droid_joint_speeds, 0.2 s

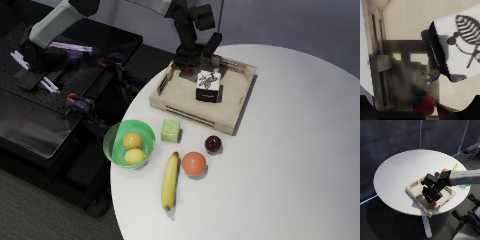R joints 28 145 120 -49 5 33, 450 251 43, 28 5 -96, -9 -99 -8, 64. Camera 708 -401 770, -21 48 -85, 92 40 0

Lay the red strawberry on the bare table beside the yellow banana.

[0.00, -0.01, 0.00, 0.00, 0.02, 0.00, 0.14]
